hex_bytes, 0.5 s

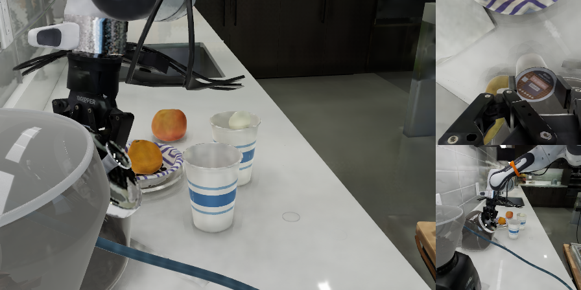R -194 325 643, -12 97 -19, 86 0 -52, 48. Camera 413, 0 41 91, 100 0 0

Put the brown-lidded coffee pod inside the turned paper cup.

8A798566F8777E7A28E84
